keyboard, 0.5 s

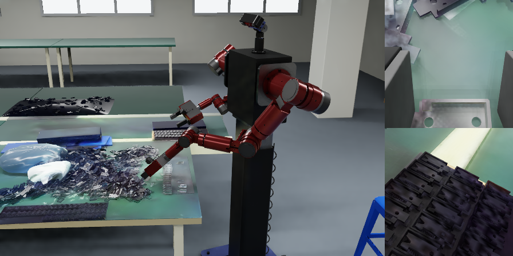R -97 761 2205, -85 41 -33, -46 -28 84, 78. L -210 831 1658, -65 71 28, 39 0 92, 34. Camera 855, 0 34 94, 100 0 0

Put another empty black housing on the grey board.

L> a2 f6 w2 q1 x5
